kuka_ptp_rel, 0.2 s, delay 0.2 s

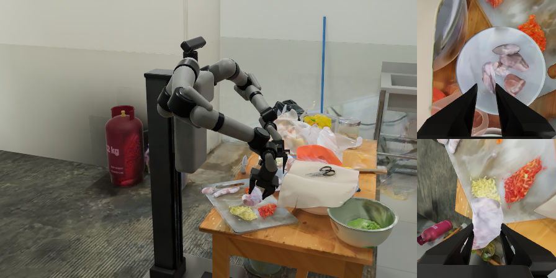R joints -60 65 -73 -104 -3 12 -81, 384 -249 112, -36 3 -93, 89 29 -34, 46. L joints -26 67 -54 -133 11 41 -29, 396 101 65, 18 -43 -89, -97 -20 -11, 34. Torso joints 600. Base. Camera 736 -1677 865, -33 88 -34, 94 35 0

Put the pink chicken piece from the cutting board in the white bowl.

R: PTP_REL {A1 -0.15, A2 -0.10, A3 0.00, A4 0.09, A5 0.11, A6 -0.13, A7 0.08}
R: GRIP(40.3)
L: PTP_REL {A1 -0.45, A2 2.86, A3 0.41, A4 -2.41, A5 1.85, A6 0.00, A7 0.00}
L: GRIP(34.2)
